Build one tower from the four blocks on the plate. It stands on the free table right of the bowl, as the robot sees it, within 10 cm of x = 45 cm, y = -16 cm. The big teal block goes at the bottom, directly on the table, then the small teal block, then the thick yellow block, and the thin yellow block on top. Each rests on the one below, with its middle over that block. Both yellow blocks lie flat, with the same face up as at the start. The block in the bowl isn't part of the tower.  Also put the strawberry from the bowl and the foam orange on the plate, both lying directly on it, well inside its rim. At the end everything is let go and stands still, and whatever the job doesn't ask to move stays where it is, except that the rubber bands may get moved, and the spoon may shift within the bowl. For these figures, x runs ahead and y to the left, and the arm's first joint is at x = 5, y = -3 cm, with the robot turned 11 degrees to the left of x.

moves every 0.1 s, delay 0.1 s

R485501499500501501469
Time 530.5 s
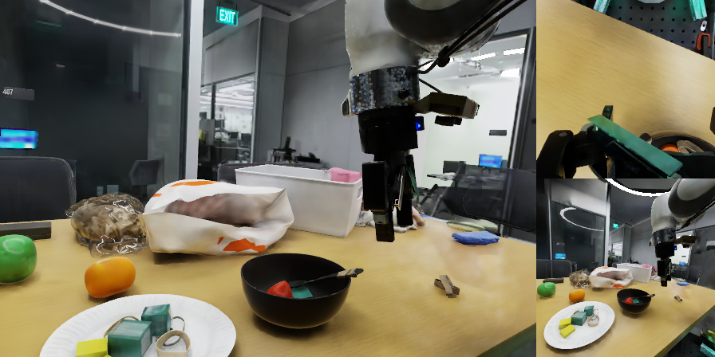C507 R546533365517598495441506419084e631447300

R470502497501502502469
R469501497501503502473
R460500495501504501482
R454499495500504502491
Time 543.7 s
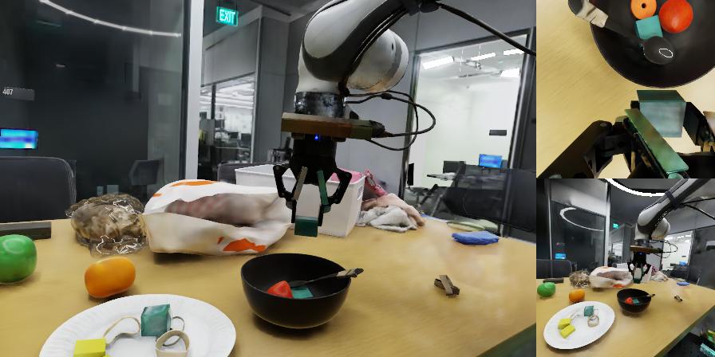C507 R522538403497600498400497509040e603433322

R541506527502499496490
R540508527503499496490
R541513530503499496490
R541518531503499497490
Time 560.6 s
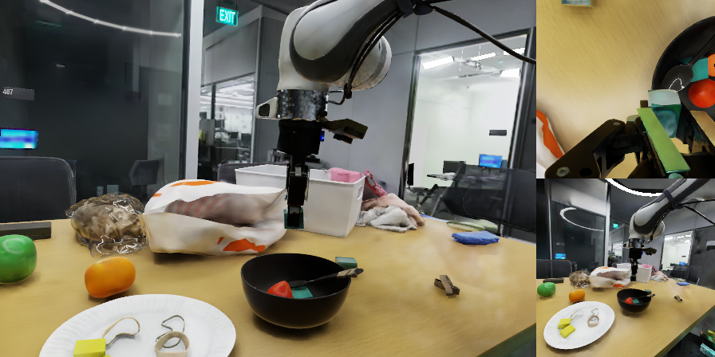C507 R514538400500600501496501400023e602433327

R533502517
R534503518499499499490
R539504522
R531503517
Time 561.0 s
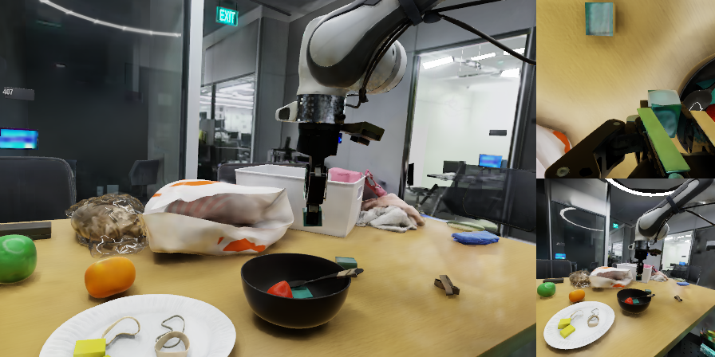C507 R525539408500600501494501400023e604433327

R531506518499498500490
R532509519499499500490
R527509516
R527514519
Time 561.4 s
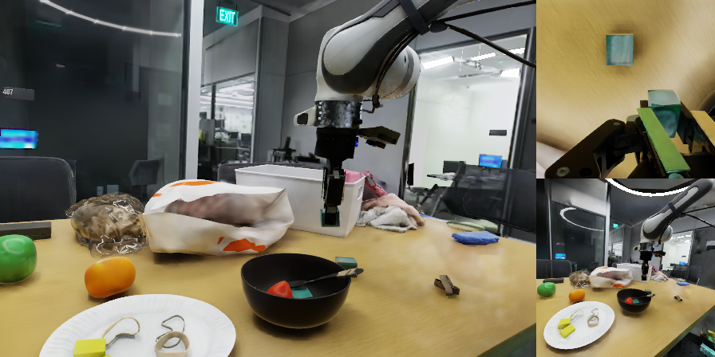C507 R533540413501600500492500400023e605434327

R527520521500498501490
R520518517
R517525515
R513527513500498500490
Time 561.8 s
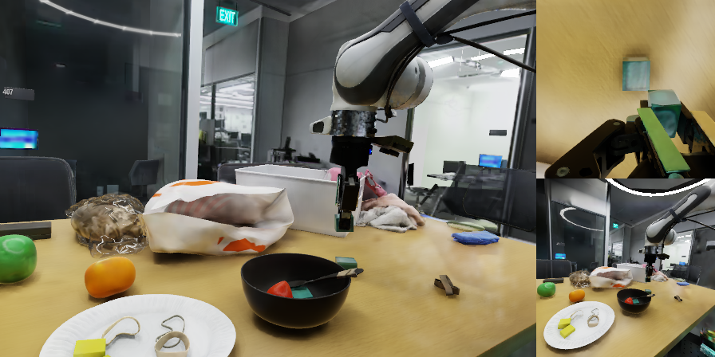C507 R541544418500600500491500400023e605434328

R511529512
R508523510
R505521508
R503519506
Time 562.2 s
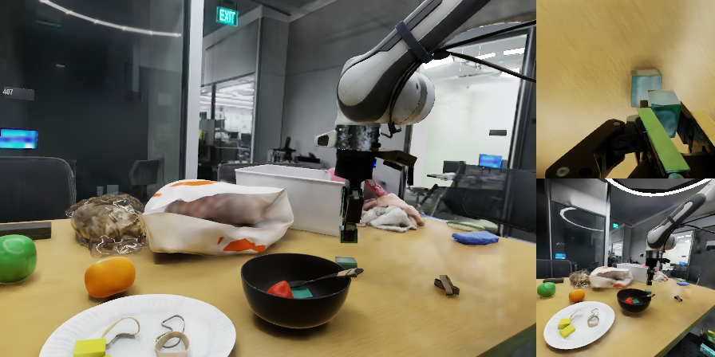C507 R544551420500600499490499400023e603433331

R502519505
R502517505
R502516504
R502515504
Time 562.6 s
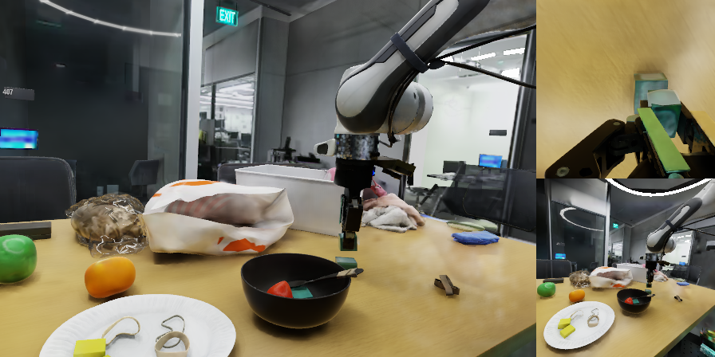C507 R544554421500600500490500400023e601433333

R502512504
R502512503
R501512503
R501511503
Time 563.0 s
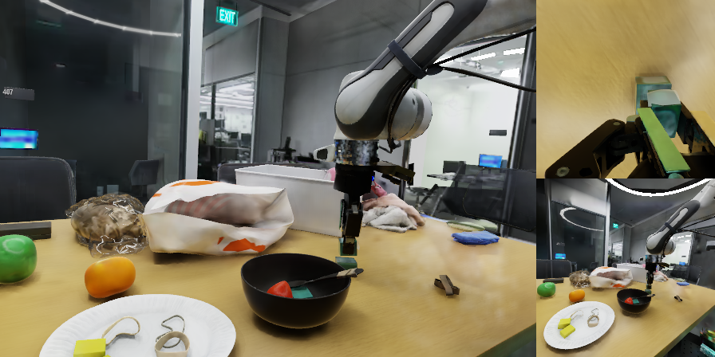C507 R544557421501600500491500400023e600433334

R501509503
R501507503
R501506503
R501505503
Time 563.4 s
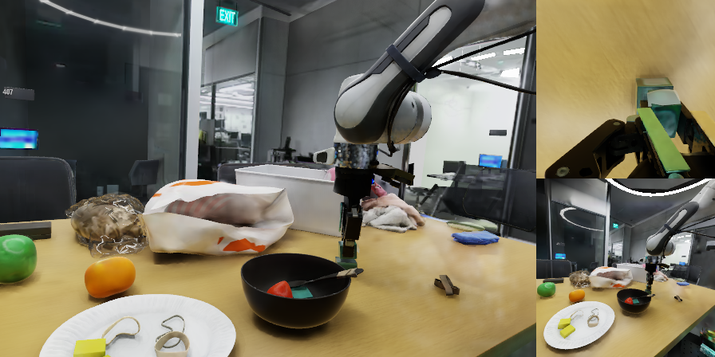C507 R544558421501600500491500400023e599433335

R501504502
R500503501
R499502500
R498501499
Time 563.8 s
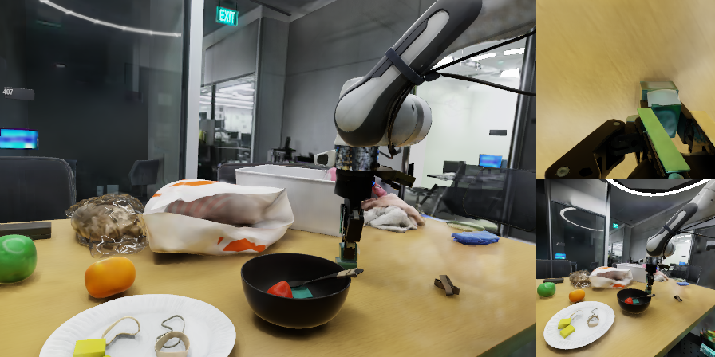C507 R545559422501600500493500400023e599433335

R498500499
R498499499
hold
hold
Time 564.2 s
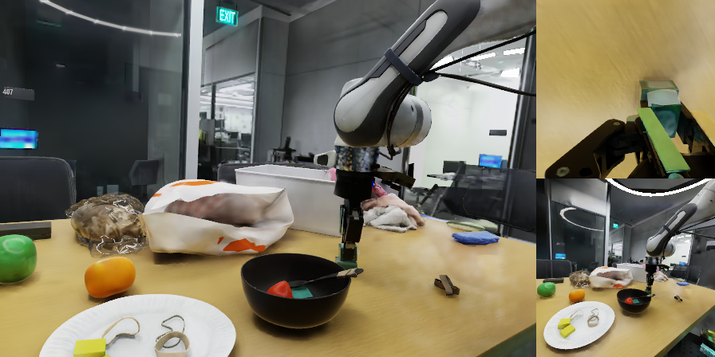C507 R545559422500600500493500400023e598433335

hold
R499499500501500500519
R499499500501500500519
R500499500500500500519
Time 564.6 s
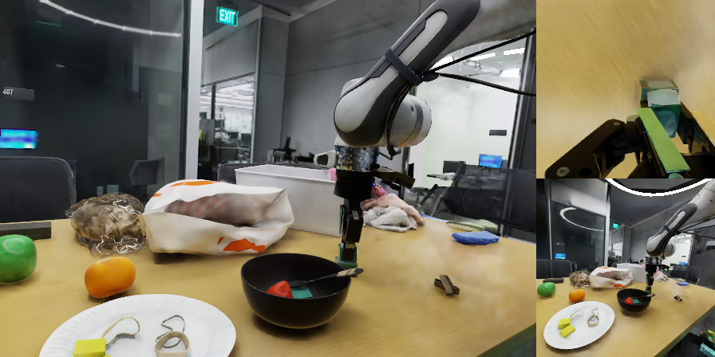C507 R544559422500600500493500400027e598433335

R500499499500501499511
hold
hold
hold
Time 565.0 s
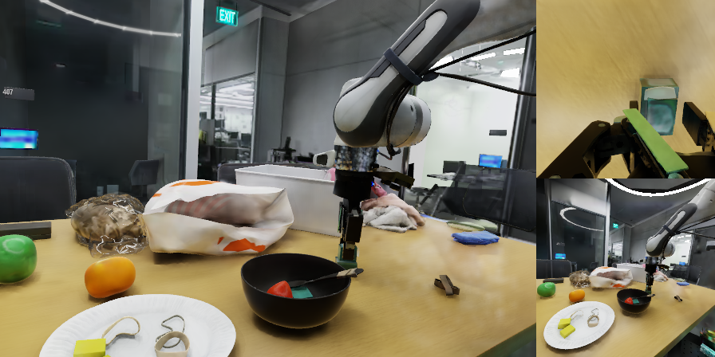C507 R544559422500600500493500400042e598433335

hold
hold
hold
hold
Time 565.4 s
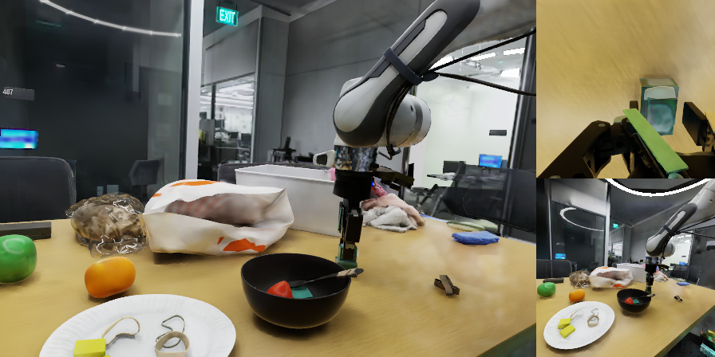C507 R544559422500600500492500400042e598433335

hold
hold
hold
R502493500
R502486500
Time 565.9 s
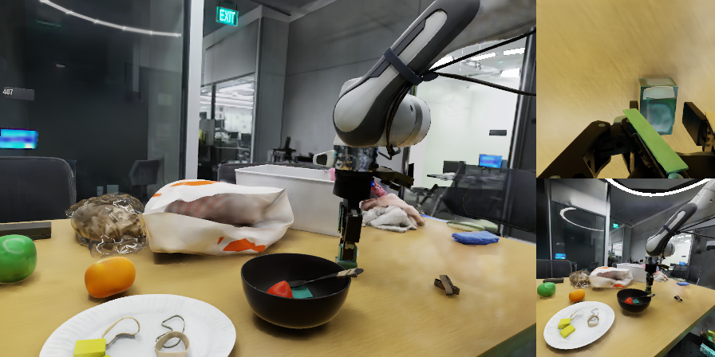C507 R544559422500600500492500400042e599433335

R497468497500498500500
R492452494
R482452487501496500500
R474459480502495500500
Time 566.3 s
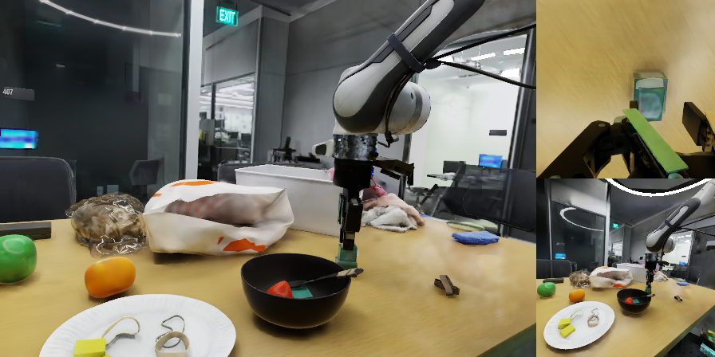C507 R542550420500600499493499400042e602433331

R469470474501495500500
R475482479501496500500
R473489478500496500500
R470492476500495500500
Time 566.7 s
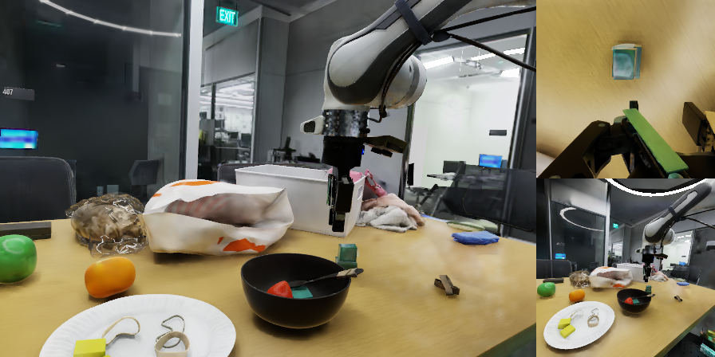C507 R534543413501600501497501400042e605434327

R464493471499495500500
R469493476499496501500
R467494475499496501500
R465495473498496502500
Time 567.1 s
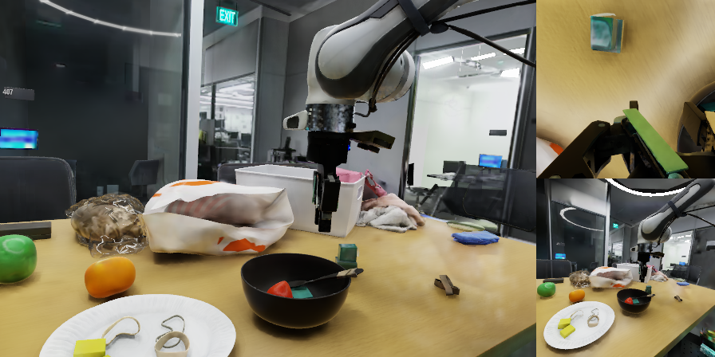C507 R526541406502600502502502400042e605433326

R461495469498495502500
R467496474498496502500
R466497473498496502500
R463498472497496501500
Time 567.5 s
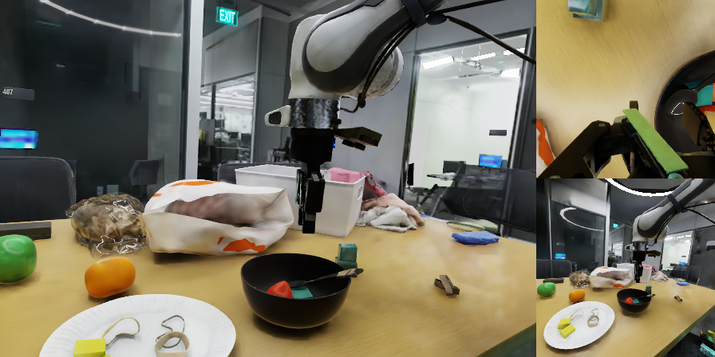C507 R518541399502600503507503400042e604433326

R458499469497496501500
R465500475497497501500
R463501474497497501500
R462502474497496501500
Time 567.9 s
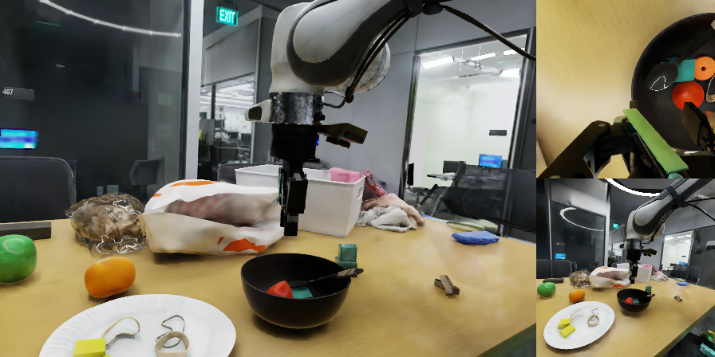C507 R509540391501600503511503401042e602433326

R457501470497495501500
R463502476497496501500
R461502474497496501500
R459502473497496501500
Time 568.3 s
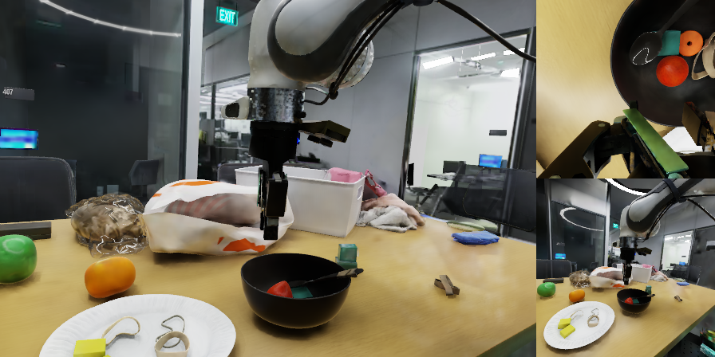C507 R501540384501600503515503401042e599433327

R455502470497496501500
R462502475497497501500
R461503474496497501500
R459503473496496500500
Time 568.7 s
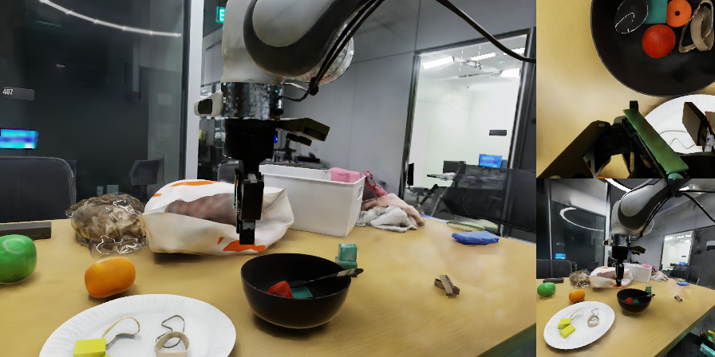C507 R491540376501600503520503402042e594433329

R455502469497496500500
R462502474497497500500
R462503472497496500500
R461503472496496500500
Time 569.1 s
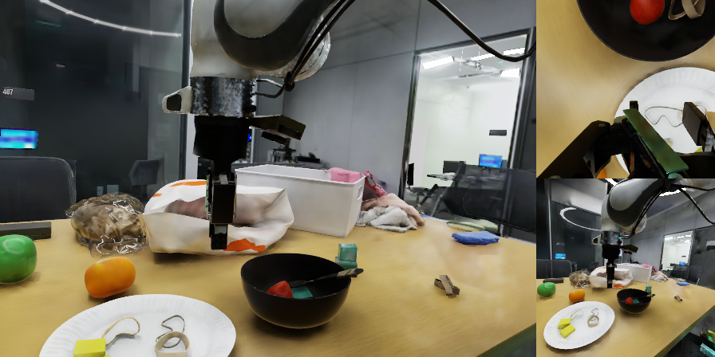C507 R483540369500600503523503403042e589433330

R457503468496495500500
R464503474496497500500
R462504472497497499500
R461505471497496499500
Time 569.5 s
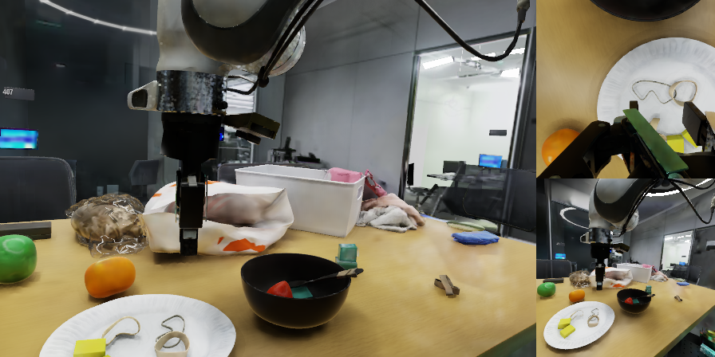C507 R473540361500600503528503404042e582434331

R457505467497495499500
R464505473497496499500
R463508474497496499500
R461510474498496499500
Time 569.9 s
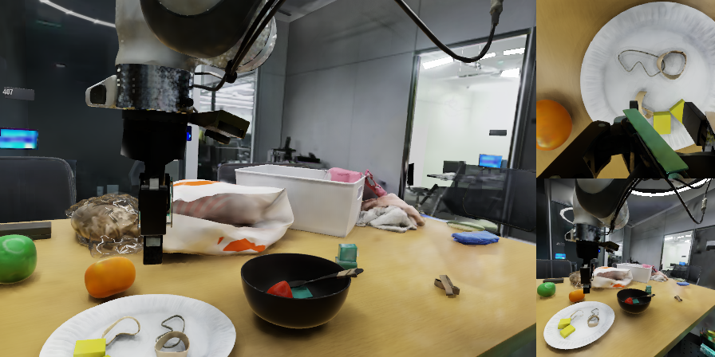C507 R465540354499600502532502405042e577435332

R461510473498496499500
R462515474499496499500
R466518478499496499500
R471520483500496499500
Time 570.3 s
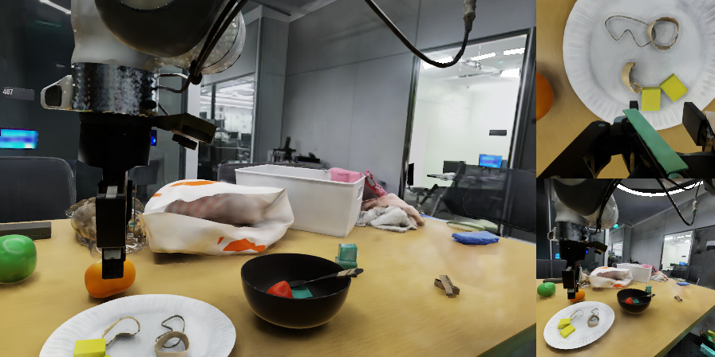C507 R455543345499600500536500407042e569437334

R476516489500497499500
R481517494
R485517497
R488517498501498501500
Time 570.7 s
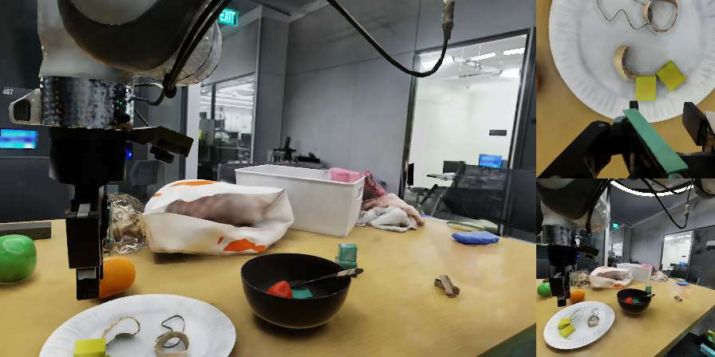C507 R452547342501600500537499407042e564439335

R488516498
R488515498501497502500
R489515497500497502500
R490516497500497501500
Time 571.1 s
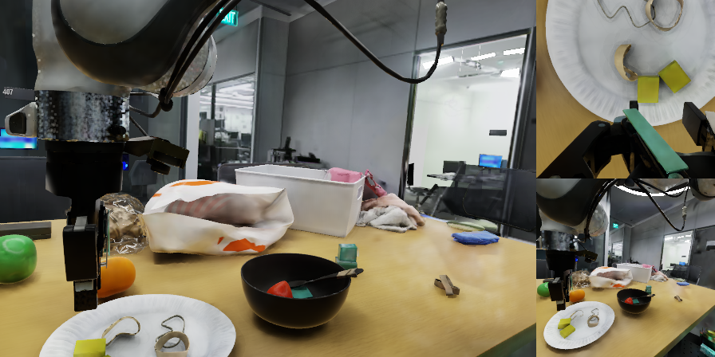C507 R452550342502600500538499408042e562440335

R491515498500497501500
R491512498501497502500
R490509499501497502500
R491507498501498502500
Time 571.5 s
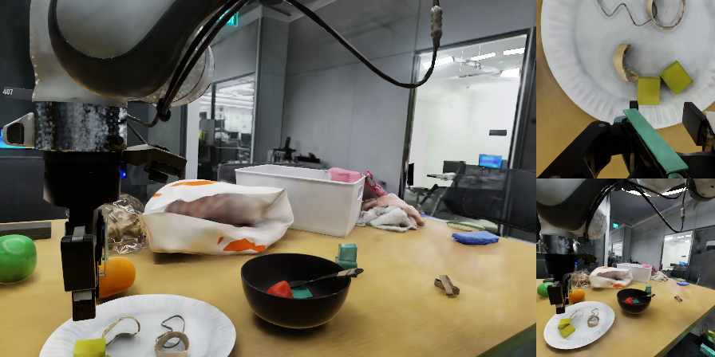C507 R451552342502600500538499408042e560441336

R492506498501498502500
R492506498501498502500
R493506499
R495505500
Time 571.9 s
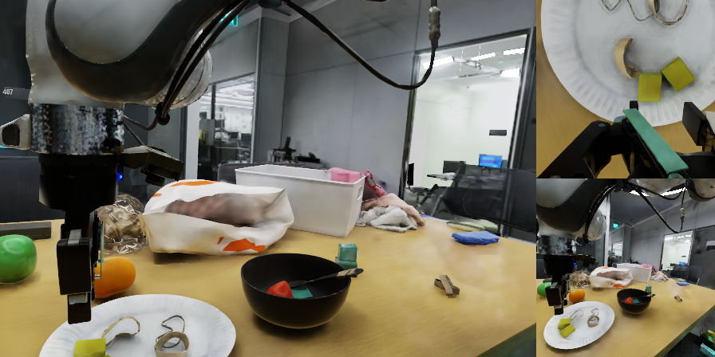C507 R450553341501600500540500408042e560441336

R497503502
R499500502
R499499502
R499498501
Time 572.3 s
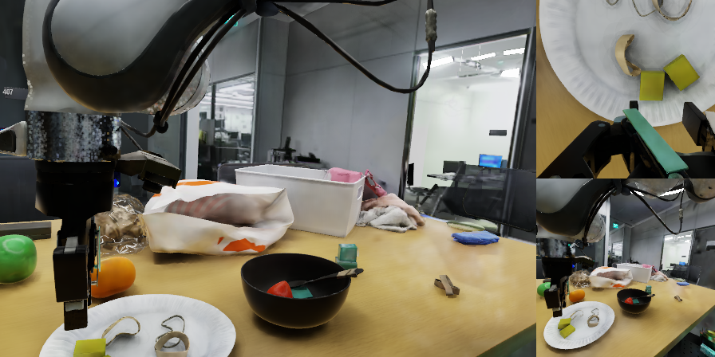C507 R449554342500600501540500408042e559441336

hold
hold
hold
hold
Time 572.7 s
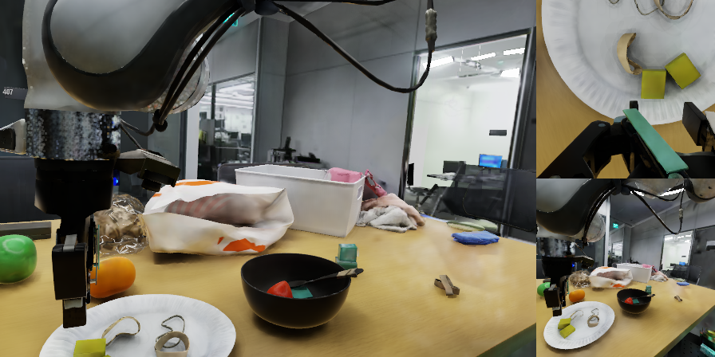C507 R449554342500600501540501408042e559441336

hold
R502510501499499500493
R502518502499499500493
R502522502499499500495
R503524502
R503522502
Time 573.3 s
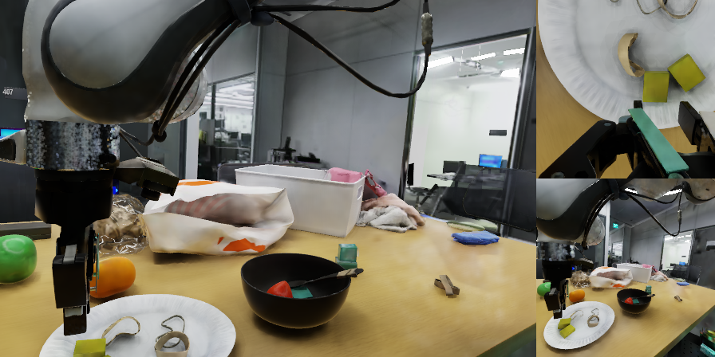C507 R449558342501600500540500408035e557442336

R504519501
R504515501
R504512501
R504511501
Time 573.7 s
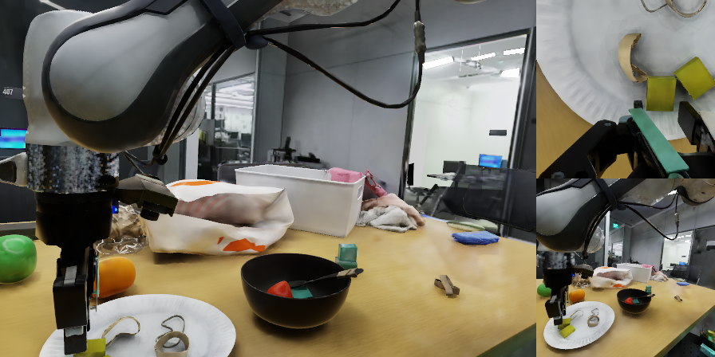C507 R449563342501600500540500409034e555444337

R504511501
R504512501
R504510501
R504507501
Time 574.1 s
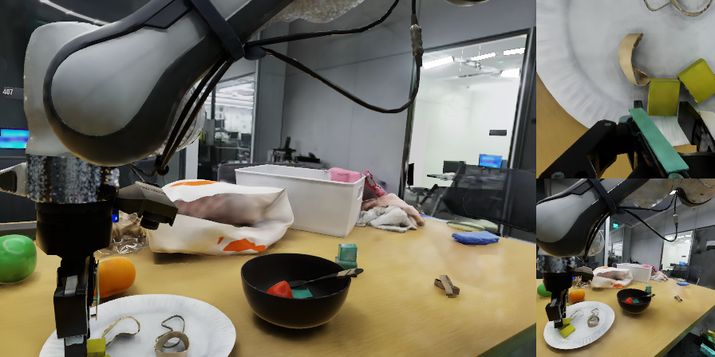C507 R449566343501600500541500409034e554444337

R504505500
R504503500
R504502500
R504500501
